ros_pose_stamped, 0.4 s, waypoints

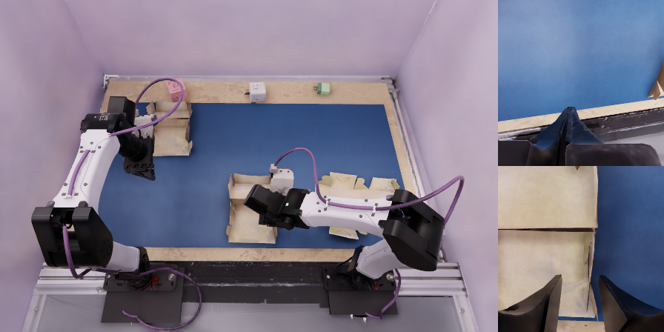R 170 -64 53, 52 5 -86, -4 -100 -9, 36. L 251 275 160, 19 -17 -97, -1 -98 17, 0. Camera -163 6 959, 48 0 -88, 0 -100 0
right_pose: {position: {x: 0.1696, y: -0.0644, z: 0.0532}, orientation: {x: -0.963, y: 0.030, z: -0.267, w: 0.036}}
right_gripper: {position: 0.0364}
left_pose: {position: {x: 0.2508, y: 0.2747, z: 0.1598}, orientation: {x: 0.991, y: 0.002, z: 0.098, w: 0.088}}
left_gripper: {position: 0.0000}

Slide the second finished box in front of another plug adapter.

right_pose: {position: {x: 0.1661, y: -0.0723, z: 0.0410}, orientation: {x: -0.967, y: 0.017, z: -0.255, w: 0.022}}
right_gripper: {position: 0.0370}
left_pose: {position: {x: 0.2515, y: 0.2754, z: 0.1597}, orientation: {x: 0.991, y: 0.002, z: 0.100, w: 0.086}}
